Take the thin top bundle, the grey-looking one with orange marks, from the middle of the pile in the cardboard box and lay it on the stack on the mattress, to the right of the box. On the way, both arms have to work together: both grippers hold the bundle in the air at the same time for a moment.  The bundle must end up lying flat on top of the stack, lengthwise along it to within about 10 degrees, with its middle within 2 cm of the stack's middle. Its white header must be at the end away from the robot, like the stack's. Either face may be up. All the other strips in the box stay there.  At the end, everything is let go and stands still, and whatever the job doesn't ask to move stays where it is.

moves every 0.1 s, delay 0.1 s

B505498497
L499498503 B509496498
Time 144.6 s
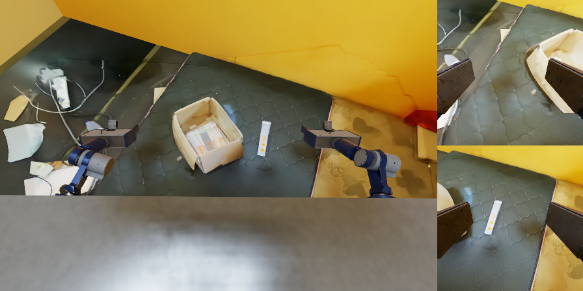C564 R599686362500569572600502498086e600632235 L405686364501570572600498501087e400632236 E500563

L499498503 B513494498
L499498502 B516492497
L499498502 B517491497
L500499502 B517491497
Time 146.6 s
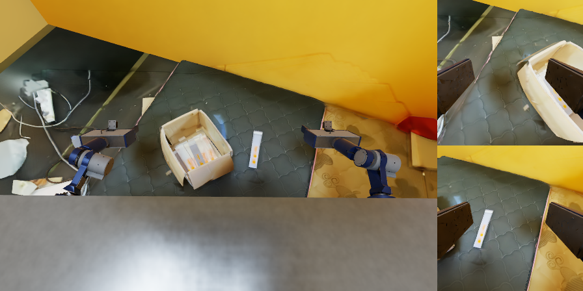C564 R599685362500569572600502498086e600632235 L405686364501570572600498501087e399632236 E500563

B517491497
B517491497
B517491497
B517491497
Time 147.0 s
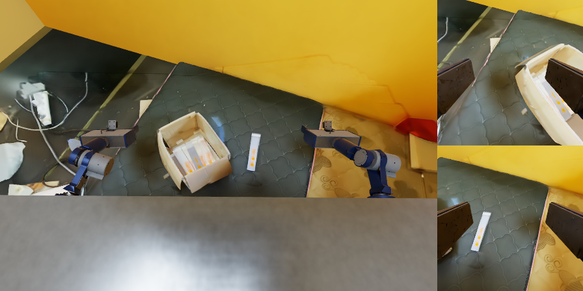C564 R599685362500569572600502498086e600632235 L405686364501570572600498501087e399632236 E500563

B517491497
B517491497
B517491497
B517491497
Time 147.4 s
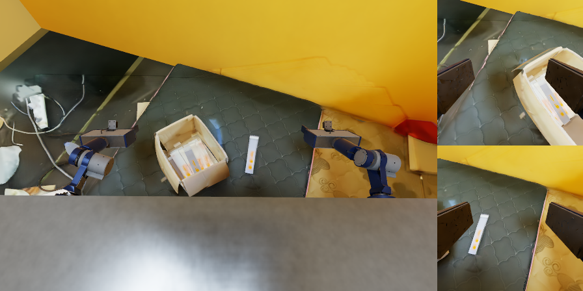C564 R599685362500569572600502498086e600632235 L405686364501570572600498501087e399632236 E500563

B517491497
B516491497
B516491498
B516491498
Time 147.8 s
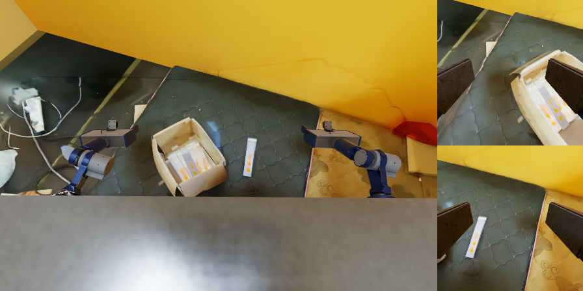C564 R599685362500569572600502498086e600632235 L405686364501570572600498501087e399632236 E500563

B517491497
B517491497
B517491497
B517491497
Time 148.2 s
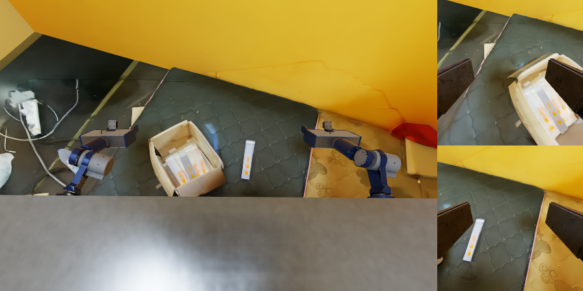C564 R599685362500569572600502498086e600632235 L405686364501570572600498501087e399632236 E500563

B517491497
B517491497
B517491497
B517491497
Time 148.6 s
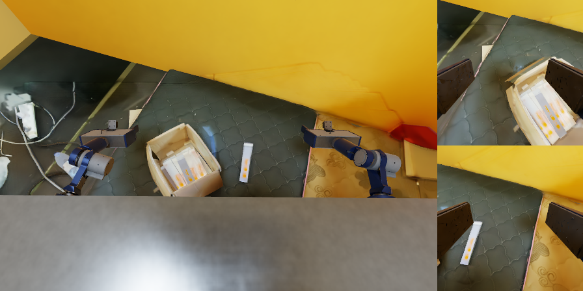C564 R599685362500569572600502498086e600632235 L405686364501570572600498501087e399632236 E500563

B517491497
B517491497
B517491497
B517491497
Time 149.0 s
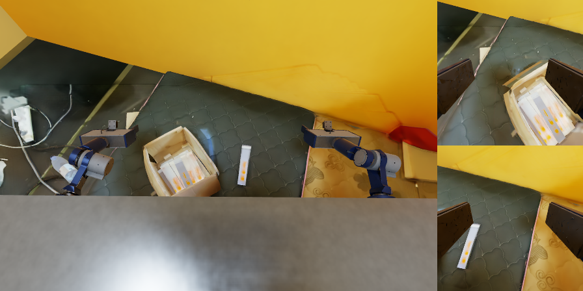C564 R599685362500569572600502498086e600632235 L405686364501570572600498501087e399632236 E500563

B517491497
B517491497
B513493498
B508495499
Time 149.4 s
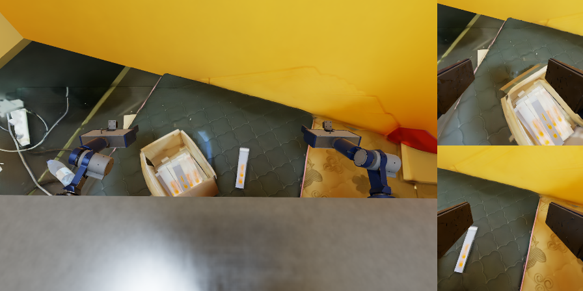C564 R599685362500569572600502498086e600632234 L405686364501570572600498501087e399632235 E500563

B504497500
hold
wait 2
L501505499499499499500e502500502
L507519498495496497500e508501507
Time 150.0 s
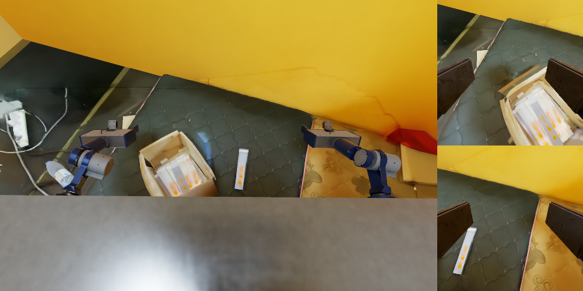C564 R599685362500569572600502498086e600632235 L405687364501570572600498501087e400632236 E500563

L515534495490492495500e516501515
L523543492487490494500e522500521
L531548489485488493500e527499526
L539548486484487493500e531496529
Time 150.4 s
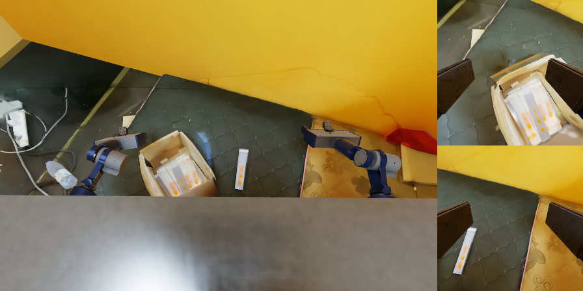C564 R599685362500569572600502498086e600632235 L411703360497581559598492516087e407632243 E500563

L545543484483487495500e533493532
L547535482484488497500e533490532
L546526481486490499500e532488529
L542517482488492501500e529487527
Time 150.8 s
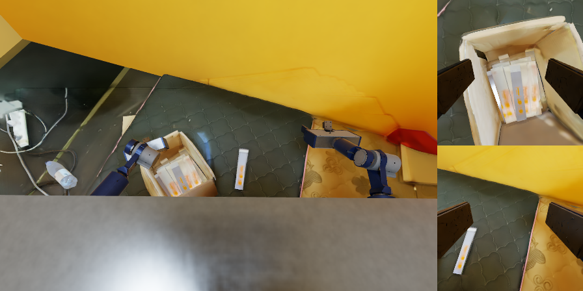C564 R599685362500569572600502498086e600632235 L430721352494593536593492537087e420629255 E500563

L534509486491493502500e524487522
L524504490494495502500e518489516
L514501494496498501500e511493510
L506500499e504497504
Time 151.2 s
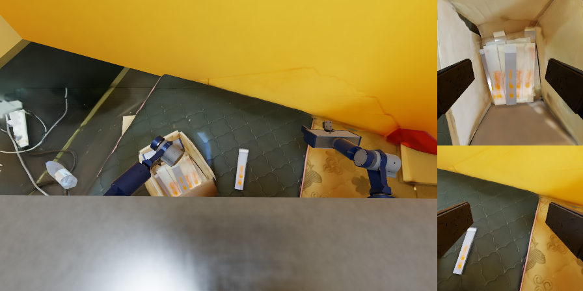C564 R599685362500569572600502498086e600632234 L443725345489597523589499546087e430624263 E500563

L502500501
L500500500
hold
hold
R495502499 L500506500499500500468
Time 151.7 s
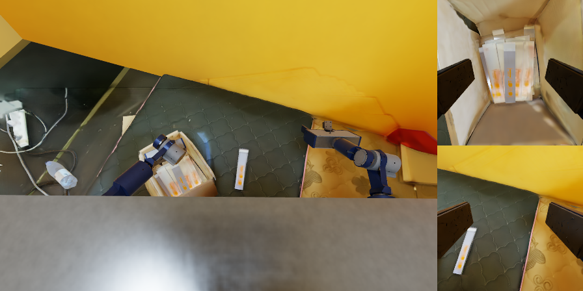C564 R599685362500569572600502498086e600632235 L444725345489597522589500546087e431624265 E500563

R489503498498499500500 L500512500499500499468
R487503498 L500513500498500499489
R488503498498500500500 L499513500
R488503498 L499513502499499499500
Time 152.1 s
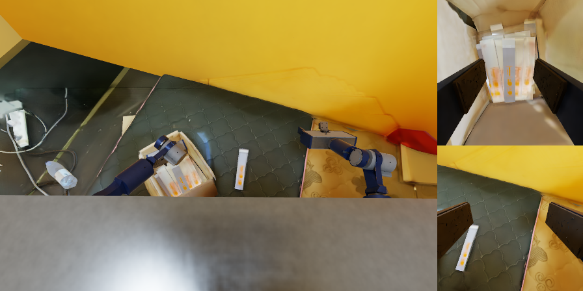C564 R595687361500571570600501499086e597632235 L445730345490598520589500546056e431622269 E500563

R487503498498499500500 L499514501498499499500
R488503498 L500511501
R489503499499499500500 L500511502499500499500
R488503498498499500500 L500513501498500498500
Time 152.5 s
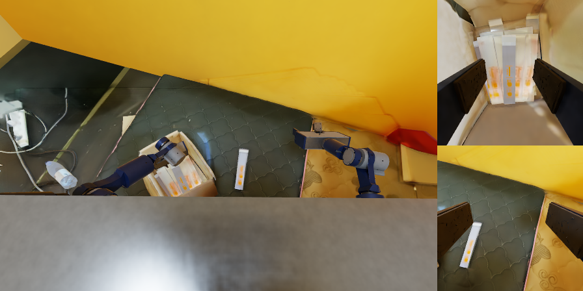C564 R590688360499573569600501500086e593633236 L445736344491598517588500547055e430618276 E500563

R488503498 L500512503498500499500
R488503498498500500500 L499512502498500499500
R487505498 L500514501
R487503498498499499500 L498512503498500500500e498523495
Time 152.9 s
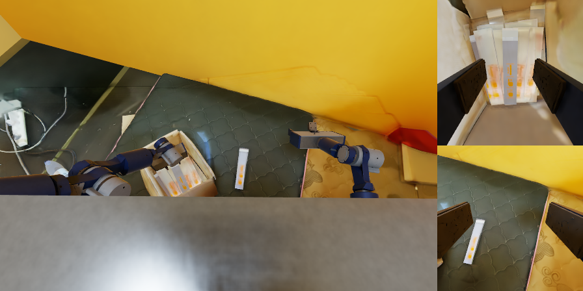C564 R585687359499575567600501500086e589633237 L444739344493599514588500547055e430612285 E500563

R489504498 L500514501e498528491
R489504499498500500500 L501516498498500498500e503521495
R488505498 L500515499
R487505498499499500500 L500515500498499499500
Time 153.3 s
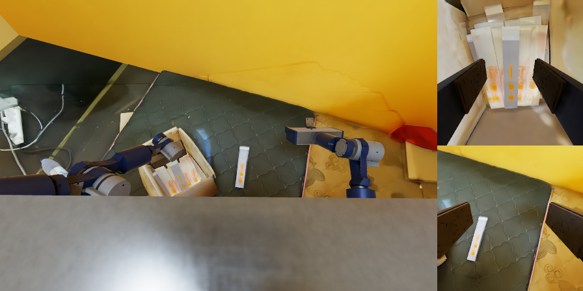C564 R579680359499576564600500501086e585632238 L444737344494599511588500547055e430612285 E500563

R487504498498499500500 L500515500
R488504498 L500515501498500499500
R488505498498499500500 L500515500
R489505499 L500513501498500499500
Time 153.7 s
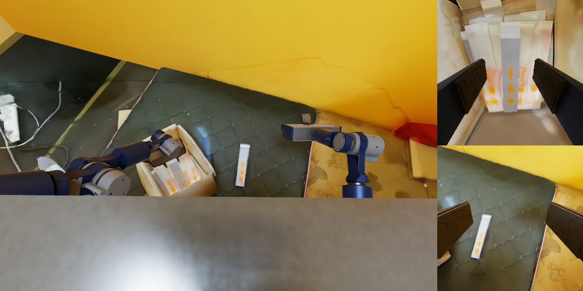C564 R574674358498578562600500502086e581631241 L444736345495599509588500547055e430610287 E500563

R489503499498500500500 L500513500
R488504498 L500514501499500499500
R487504498498499500500 L500515500
R487504498 L500515501499499499500
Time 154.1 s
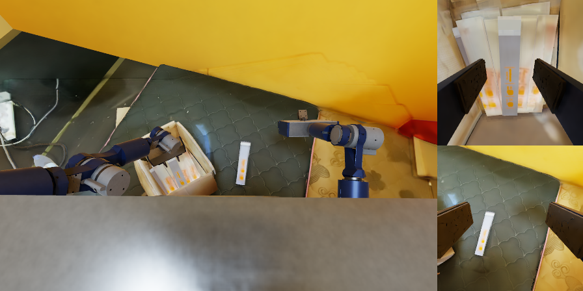C564 R569669357498580560600500503086e577631244 L445735345497600507588500547055e430609289 E500563

R488504499499499500500 L500515500498500499500
R489504498498499500500 L500514501
R490504498 L500513501499500499500
R493503500 L500508500
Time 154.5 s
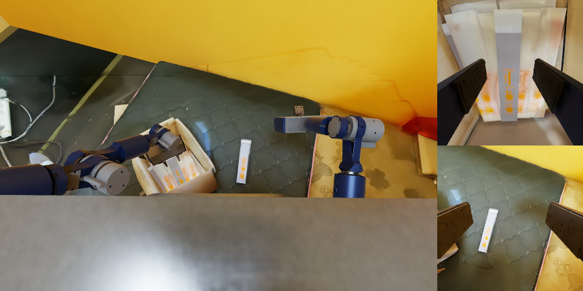C564 R564663356497581558600500505086e573629247 L445733345498600505588500547055e430607290 E500563

R494502500499500500500 L499507500
R492502499 L500509500499500500500
R492503499499499500500 L500509500
R494503499 L500508501499500499500
